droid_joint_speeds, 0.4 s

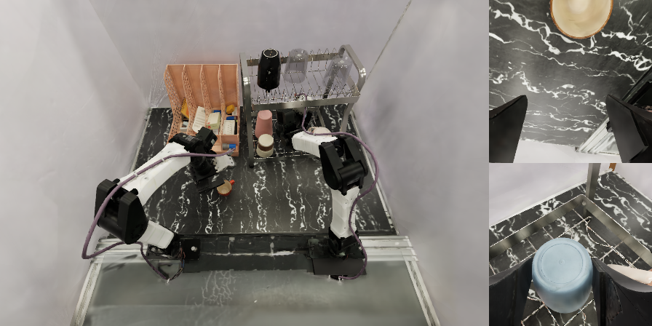R joints 23 120 79 19 56 18, 539 -221 141, 81 -55 -20, -57 -82 0, 63. L joints -27 87 69 -67 6 41, 229 191 121, 5 -14 -99, -94 -35 0, 88. Camera -125 11 849, 51 2 -86, 0 -100 -3

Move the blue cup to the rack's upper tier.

[0.17, -0.22, -0.65, 1.09, 0.16, -0.44, 0.75, 0.00, 0.00, 0.00, 0.00, 0.00, 0.00, 0.00]
